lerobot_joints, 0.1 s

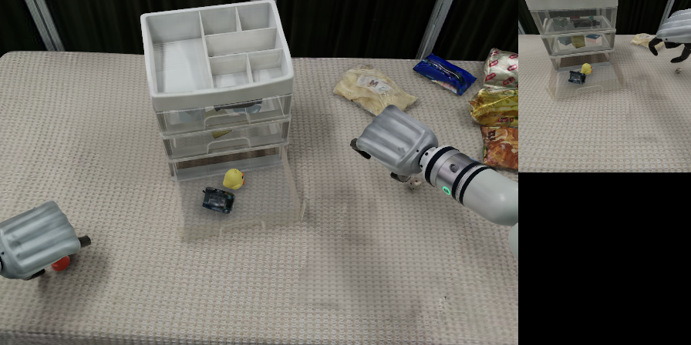R joints 46 -82 8 -77 -76 39 -39, 483 -189 64, 7 5 -100, 62 78 8, 43, tips -24 98 117, -41 135 139, -36 84 80, -50 86 65, -64 81 48. L joints -41 -79 36 -83 81 79 43, 306 325 17, 10 10 -99, 67 -74 0, 46, tips -2 92 125, 16 130 147, 18 85 84, 34 85 74, 52 85 66. Camera 2 -1 712, 57 2 -82, 5 -100 1
{"right_j1.pos": 46.5, "right_j2.pos": -81.9, "right_j3.pos": 7.6, "right_j4.pos": -77.3, "right_j5.pos": -76.1, "right_j6.pos": 39.2, "right_j7.pos": -39.1, "right_grip.pos": 42, "right_thumb_x.pos": -24.1, "right_thumb_y.pos": 98.5, "right_thumb_z.pos": 117.0, "right_index_x.pos": -40.9, "right_index_y.pos": 134.5, "right_index_z.pos": 138.7, "right_middle_x.pos": -36.3, "right_middle_y.pos": 83.5, "right_middle_z.pos": 79.7, "right_ring_x.pos": -49.7, "right_ring_y.pos": 85.7, "right_ring_z.pos": 64.9, "right_little_x.pos": -63.9, "right_little_y.pos": 80.7, "right_little_z.pos": 48.1, "left_j1.pos": -40.9, "left_j2.pos": -79.4, "left_j3.pos": 35.7, "left_j4.pos": -83.5, "left_j5.pos": 81.0, "left_j6.pos": 78.9, "left_j7.pos": 43.1, "left_grip.pos": 44, "left_thumb_x.pos": -2.1, "left_thumb_y.pos": 92.3, "left_thumb_z.pos": 124.6, "left_index_x.pos": 15.6, "left_index_y.pos": 130.3, "left_index_z.pos": 147.3, "left_middle_x.pos": 18.3, "left_middle_y.pos": 85.0, "left_middle_z.pos": 83.7, "left_ring_x.pos": 34.1, "left_ring_y.pos": 85.3, "left_ring_z.pos": 74.1, "left_little_x.pos": 52.0, "left_little_y.pos": 84.9, "left_little_z.pos": 65.6}

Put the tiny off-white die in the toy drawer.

{"right_j1.pos": 44.4, "right_j2.pos": -79.2, "right_j3.pos": 6.9, "right_j4.pos": -76.5, "right_j5.pos": -72.6, "right_j6.pos": 36.9, "right_j7.pos": -38.5, "right_grip.pos": 48, "right_thumb_x.pos": -24.0, "right_thumb_y.pos": 98.7, "right_thumb_z.pos": 116.6, "right_index_x.pos": -40.8, "right_index_y.pos": 133.9, "right_index_z.pos": 138.6, "right_middle_x.pos": -36.3, "right_middle_y.pos": 83.5, "right_middle_z.pos": 79.7, "right_ring_x.pos": -49.7, "right_ring_y.pos": 85.7, "right_ring_z.pos": 64.9, "right_little_x.pos": -63.9, "right_little_y.pos": 80.7, "right_little_z.pos": 48.1, "left_j1.pos": -40.9, "left_j2.pos": -79.4, "left_j3.pos": 35.7, "left_j4.pos": -83.5, "left_j5.pos": 81.0, "left_j6.pos": 78.9, "left_j7.pos": 43.1, "left_grip.pos": 44, "left_thumb_x.pos": -2.1, "left_thumb_y.pos": 92.2, "left_thumb_z.pos": 124.6, "left_index_x.pos": 15.6, "left_index_y.pos": 130.3, "left_index_z.pos": 147.3, "left_middle_x.pos": 18.3, "left_middle_y.pos": 85.0, "left_middle_z.pos": 83.7, "left_ring_x.pos": 34.1, "left_ring_y.pos": 85.3, "left_ring_z.pos": 74.1, "left_little_x.pos": 52.0, "left_little_y.pos": 84.9, "left_little_z.pos": 65.6}
